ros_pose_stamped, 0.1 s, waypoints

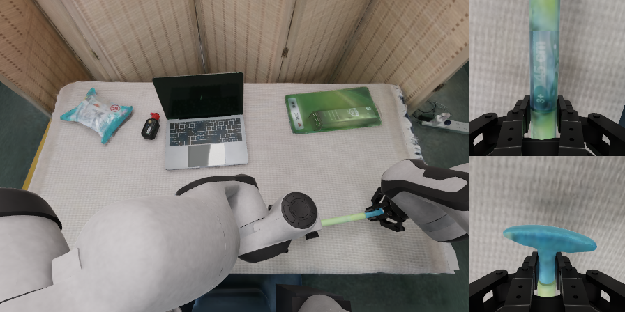R 308 -407 73, -5 23 -97, -97 -23 -1, 16. L 238 -103 69, 0 0 -100, -97 -23 0, 24. Camera 137 6 855, 40 3 -92, 6 -100 -1
right_pose: {position: {x: 0.3078, y: -0.4070, z: 0.0732}, orientation: {x: -0.779, y: 0.616, z: 0.092, w: 0.076}}
right_gripper: {position: 0.0159}
left_pose: {position: {x: 0.2378, y: -0.1034, z: 0.0690}, orientation: {x: -0.785, y: 0.619, z: 0.000, w: 0.002}}
left_gripper: {position: 0.0243}

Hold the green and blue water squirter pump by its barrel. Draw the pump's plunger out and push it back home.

right_pose: {position: {x: 0.3163, y: -0.4403, z: 0.0874}, orientation: {x: -0.780, y: 0.614, z: 0.095, w: 0.074}}
right_gripper: {position: 0.0002}
left_pose: {position: {x: 0.2386, y: -0.1013, z: 0.0833}, orientation: {x: -0.783, y: 0.622, z: 0.001, w: 0.003}}
left_gripper: {position: 0.0000}
